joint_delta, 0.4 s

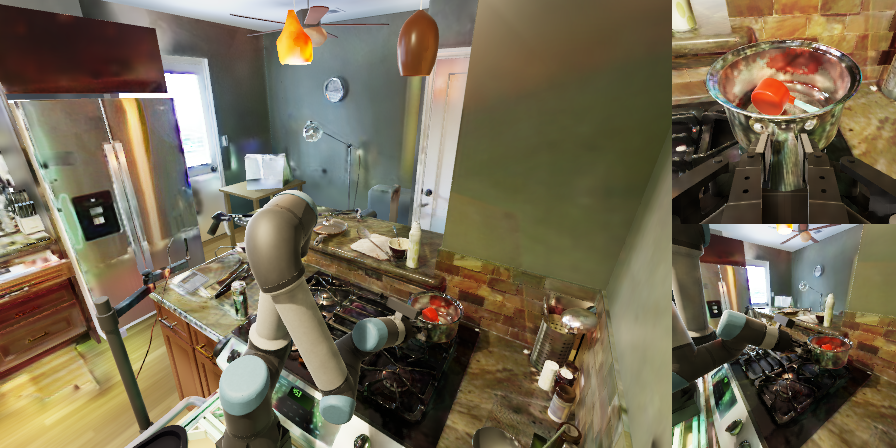R joints -246 -78 147 -204 -42 -36, 462 -251 393, 88 -13 -47, -15 -99 0, 23. Camera -321 -493 1070, 75 53 -39, 57 -82 0

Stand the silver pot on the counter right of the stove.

R425582385557515470477
